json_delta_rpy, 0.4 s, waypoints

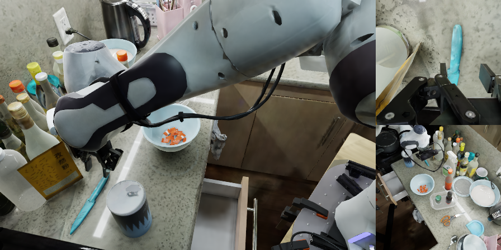R 599 376 86, 3 21 -98, -91 -40 -11, 48. Camera 178 492 666, 44 -50 -74, -75 -66 0

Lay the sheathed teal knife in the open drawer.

{"arm": {"position": {"x": 1.4, "y": 12.3, "z": -70.5}, "rotation": {"roll": -0.5, "pitch": 0.3, "yaw": -0.3}, "grip": 0.54}}
